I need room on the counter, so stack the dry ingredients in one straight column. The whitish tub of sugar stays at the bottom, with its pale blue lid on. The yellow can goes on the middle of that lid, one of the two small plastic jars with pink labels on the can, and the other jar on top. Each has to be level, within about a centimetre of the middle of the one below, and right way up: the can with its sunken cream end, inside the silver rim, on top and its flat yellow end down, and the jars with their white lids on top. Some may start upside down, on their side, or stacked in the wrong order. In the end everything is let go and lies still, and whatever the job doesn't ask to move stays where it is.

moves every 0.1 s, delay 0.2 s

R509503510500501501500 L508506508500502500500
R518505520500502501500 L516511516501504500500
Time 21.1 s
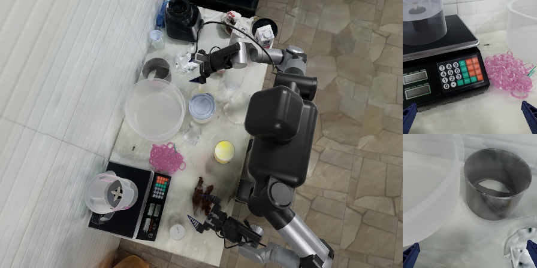C577 R482818401418557499498498600103e603790400 L489817239418526551552500585104e598757190

R524508527501506503500 L519514520502507501500
R525507528502508505500 L518513519502510501500
R525509524501508504500 L516513517502511501500
R526508523501509505500 L516512517502511501500
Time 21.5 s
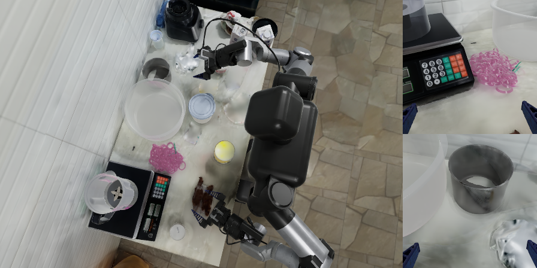C577 R490821410415553505504497600103e612790395 L496822246423524559561499579104e597758189

R528509522501510506500 L516513517502511501500
R529511521501510506500 L516512517502512501500
R529511519502509506500 L516512517502512501500
R532513517501510505500 L516512517502512501500
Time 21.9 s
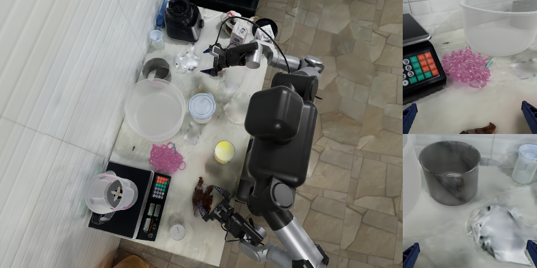C577 R501824419413546517517496598103e623791385 L503827254433521572573498568104e591761186

R533514515501510505500 L516513517502511501500
R533515510501510505500 L515513517503511501500
R534518504501510505500 L516512518503512501500
R533518502501510506500 L515512517502512501500
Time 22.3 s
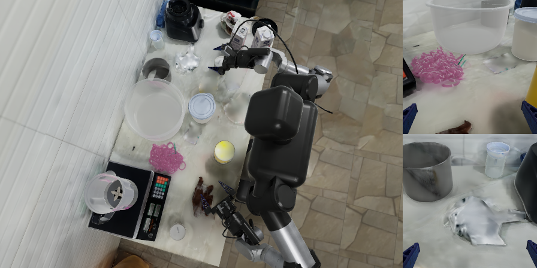C577 R513829426412538530531496595103e632791372 L509832261446517582583497555104e584765183

R532519496501510506500 L515512517502512501500
R531521490501509505500 L515512517502512502500
R530521487500509505500 L515512517502512502500
R530522488500509505500 L515512518502512501500
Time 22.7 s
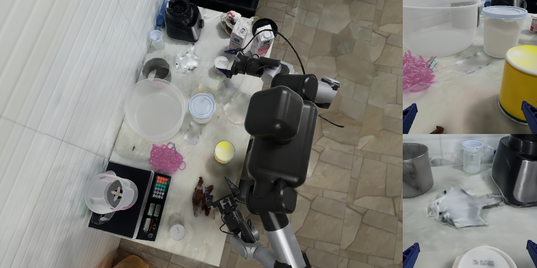C577 R526835425414528543544497590103e638789360 L516836268461514591592498540104e577771183

R528524487500508504500 L515512518502512501500
R528526487501508504500 L515512518502511501500
R517527493500505503500 L515514520503511501500
R506527498 L514513520503511501500
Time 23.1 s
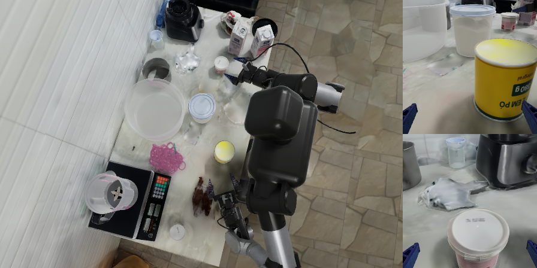C577 R537843421418521554555499583103e640787354 L522841275477511597597499524104e570778184

R499519502500501500500 L511511517502509501500
R499513501 L508508512501506501500
R499506500 L506506510501503500500
L504506510
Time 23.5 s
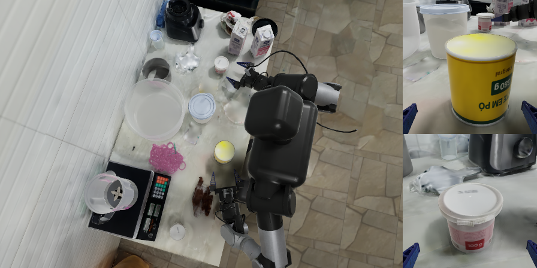C577 R539852420420521556557500582103e639788355 L527846282489508599599500511104e565784187

L503505509
L502505507
L502504506500501500500
L502503506
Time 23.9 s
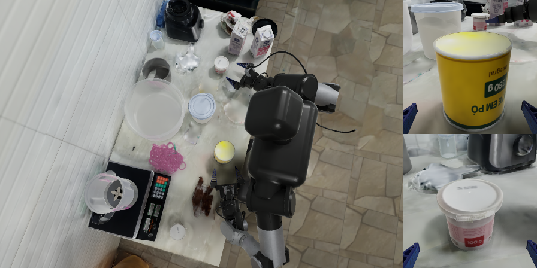C577 R539852420420521556557500582103e638789355 L528848285490507599599499510104e564787188

L502503505
Re501498506 L502503505
Re501498506 L502504505
L501503504
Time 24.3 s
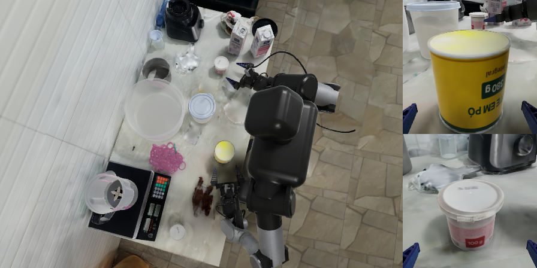C577 R539852420420521556557500582103e638789355 L529849288491507599600499509104e564789189

L501501501
L500500500
hold
hold
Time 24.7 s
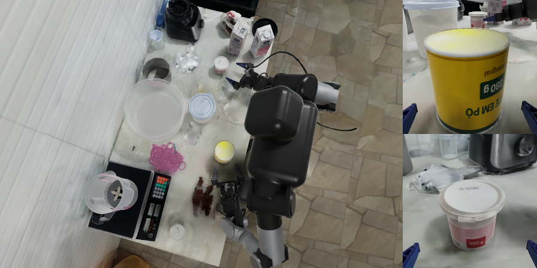C577 R539852420420521556557500582103e639789356 L529850288491507599600499509104e564789190

hold
hold
hold
R491505506 L498505512
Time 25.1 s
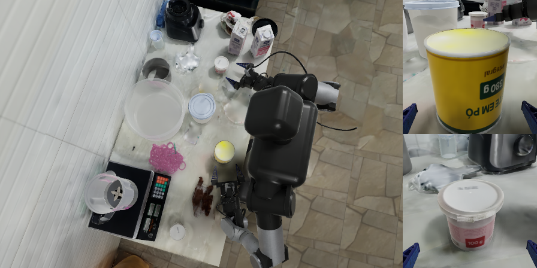C577 R538853421420521556557500582103e637790357 L529850289491507599600500509104e564791191

R481511512 L496509524
R485508510 L497504519
R488505509 L498502516
R487505511 L499502518
R485503512 L499500521
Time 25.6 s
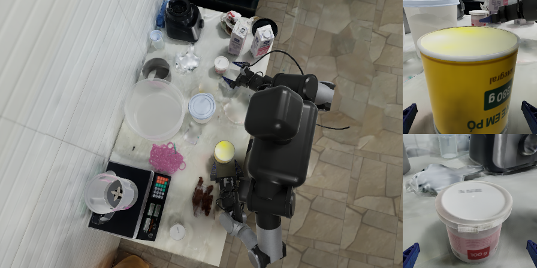C577 R532856425420521556557500582103e633794359 L528852296490508599600500510104e563794194

R488503509 L499500516
R491503507 L499500513
R493503506 L499500510
R494502506 L499500509
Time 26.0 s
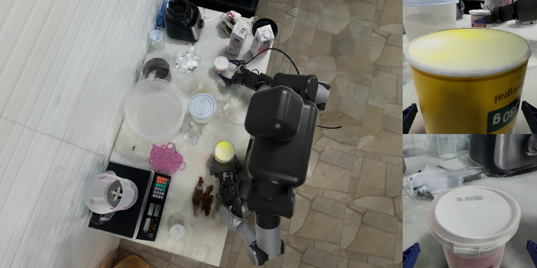C577 R527857428420521556557500582103e630797361 L528853302491507599600500510104e562796196

R495502505 L499500507
R496501504 L500499507
R497501503 L500499506
R497501504 L500499507
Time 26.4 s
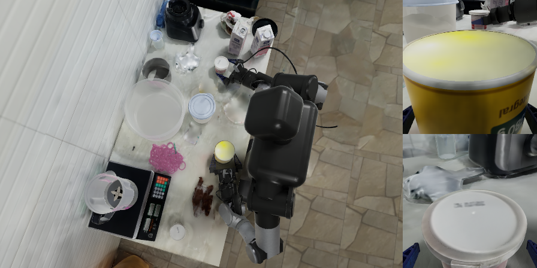C577 R525857429420521556557500582103e627799362 L527853305491507599600500510104e561798197

R496502504 L499500507
R498501502 L500500505
hold
hold
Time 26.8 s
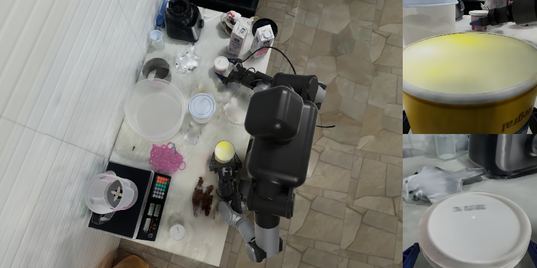C577 R524858430420521556557500582103e626800362 L527853307491507599600500509104e561798198

hold
hold
R500500501500500500460 L500500500500501500460
R500500500500500500460 L500500500500501500460
R500500500500500500460 L500500500500500500460
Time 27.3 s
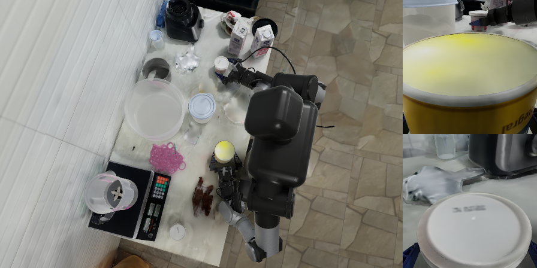C577 R524858430420521556557500582091e626800362 L527853307491507599600500509102e561799198

R500500500500500500460 L500500499500500500460
R500501500500500500460 L500500499500500500460
R500501500500500500460
R500500500500500500460
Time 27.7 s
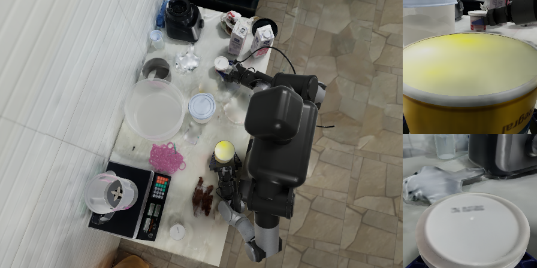C577 R524858430420521556557500582068e626800362 L527853307491507599600500509102e561798198

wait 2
L500488500
L500477500
R506490496 L500460502502500499490
R512480492 L500451503502499497490
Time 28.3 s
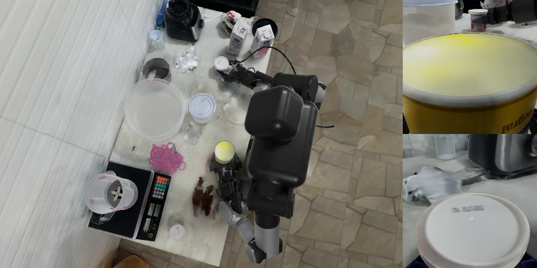C577 R524857430420521556557500582068e629798361 L527848306491508599600499509102e561794194

R522472485501496501490 L497446509504498493490
R528470479501492501490 L495445514506497489490
R521473476500486499490 L489452523506496488490
R508473476500482500490 L486458531506496487490
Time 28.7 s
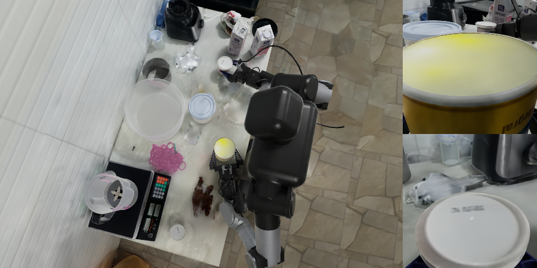C577 R532849425417520551552500585068e635789364 L526831308488506599599488512102e558790190

R500471478501481500490 L483462537507497487490
R499473478500481500490 L482465540507497488490
R497475481500482500490 L483471537506498489490
R497479483501484500490 L487475533506498490490
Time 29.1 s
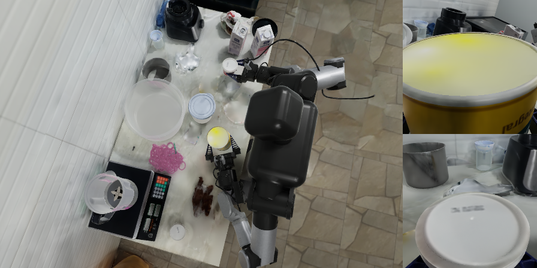C577 R533836415405521525525500597068e641768382 L517817323482502598592466518102e550793193

R497482486500488500490 L489480527505498493490
R496479484500486500490 L489481527506499493490
R494474482500482501490 L487481528506499491490
R493472481500480501490 L492487518508500472490
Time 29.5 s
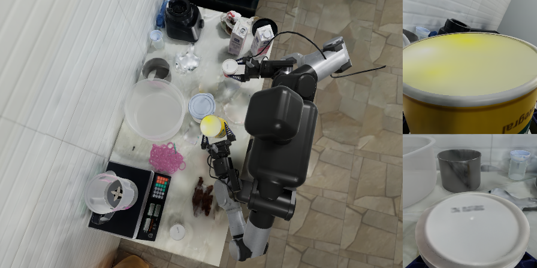C577 R532828408402521504504501600068e636753395 L511810334479498598587453518102e543799200

R494473482501481500490 L499493507511502454490
R493473483501481500490 L501498501512502448490
R492472481500481500490 L501496501513502448490
R492472482500481500490 L501496501513502448490
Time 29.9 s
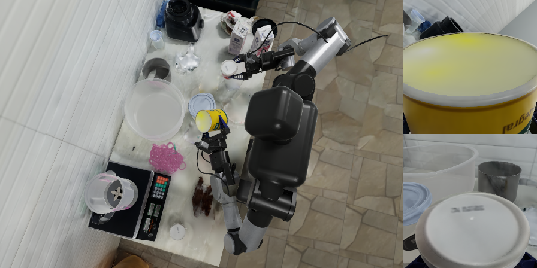C577 R529817400405521476476501597068e625739405 L510809337478498597538408506102e539800204

R492473482500480500490 L501496502513502449490
R492473483501480501490 L501496502513502449490
R492473483501481501490 L501496501513502448490
R491471483501481501490 L501496501512502448490
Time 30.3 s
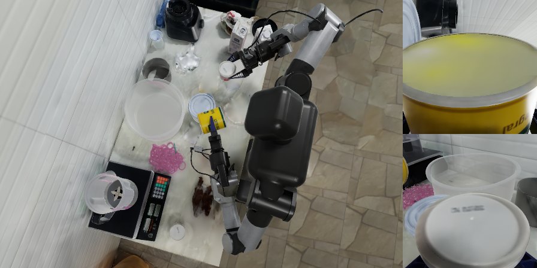C577 R527807393414521453452501588068e616730410 L510809337478497597470405490102e537800204

R490469482501481501490 L501496501512502449490
R493480489500489501490 L501495501508501471490
R493480489500494501490 L501496501508501471490
R492475484500494500490 L500495501511502456490
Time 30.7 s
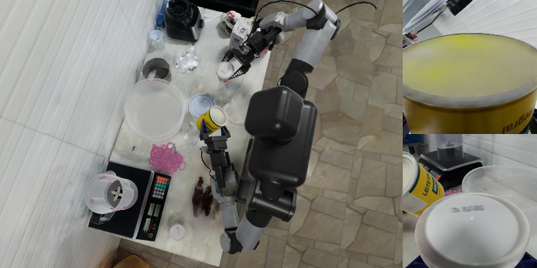C577 R523797387427521435433500575068e612727411 L511809337478498597419445480102e535799204

R492479488500495502490 L501496502508502471490
R497492495 L495498512504500490490
L489500522504498493490
L486499528505498492490
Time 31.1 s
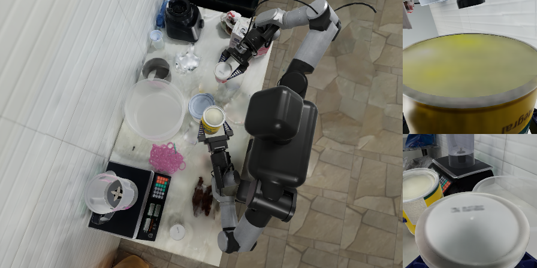C577 R521791383431521431429500571068e613726410 L510809339478498597404485478102e533800206

L486501526504499493490
L487500523504499495490
L491499517503499496490
L494498514502499498490
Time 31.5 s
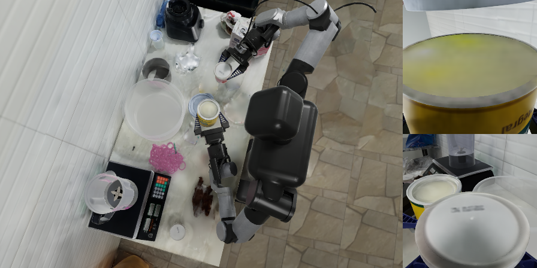C577 R521791383431521431429500571068e613726410 L504811349475495597403496475102e532805215

L494498513
L494497512502500499490
L495497509
L497496507
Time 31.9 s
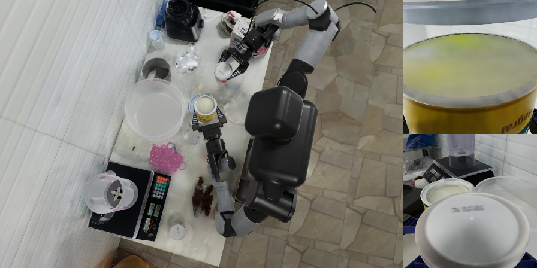C577 R521791383431521431429500571068e613726410 L502812354474495596404499474102e531807221

L498496507
L498496507
L498496507
L498495506
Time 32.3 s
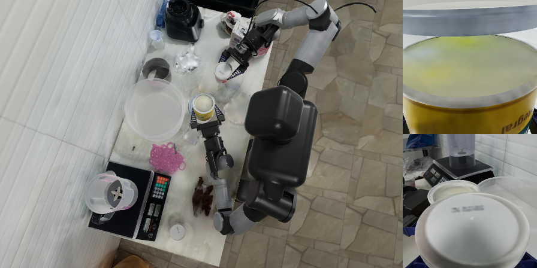C577 R521791383431520431429500571068e613726410 L500813356474495596404499474102e529807223

L499495505
L500495503
L500495502
L501495502
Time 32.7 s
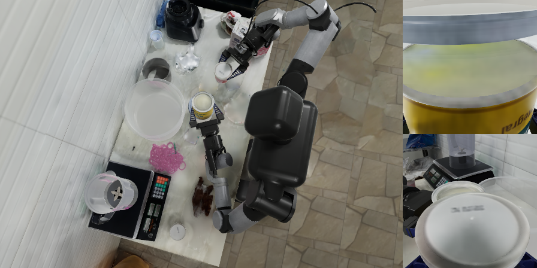C577 R521791383431520431429500571068e613726410 L500813357474495596404499474102e528807224

L501495502
L501495502
L500496501
L500497501
L501498501
hold
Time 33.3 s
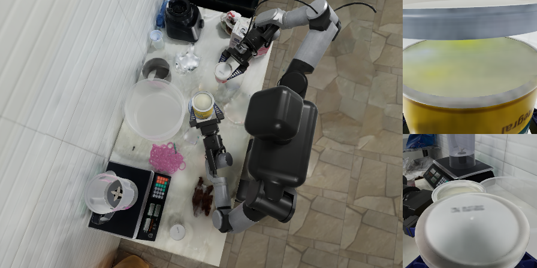C577 R521791383431520431429500571068e613726410 L500812357474494596403499474102e528807225

hold
hold
hold
L497504506
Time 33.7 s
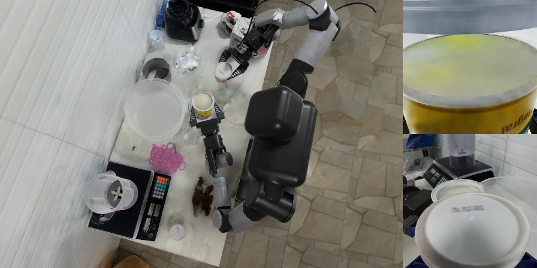C577 R521791383431520431429500571068e613726410 L500812358474493596403500474102e528807226

L496507512
L498505510
L499506508
L498506508
L498506508
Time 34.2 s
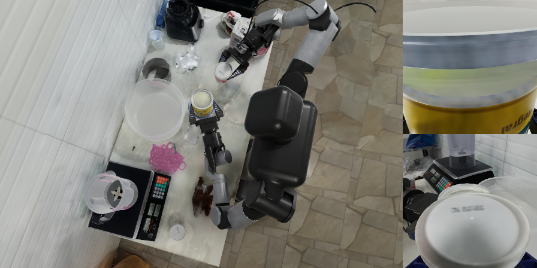C577 R521791383431520431429500571068e613726410 L499814362474494596404500474102e526808230

L499505507
L500505504
L500504501
L500505500
